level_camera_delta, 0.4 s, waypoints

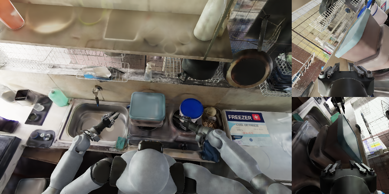R 216 948 440, -71 34 62, 2 -86 50, 27. L -175 956 473, 67 8 74, 38 81 -44, 26. Camera 1282, 2 85 53, 100 -2 0

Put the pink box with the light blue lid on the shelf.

R478541536518507520498 L549536520509507523499
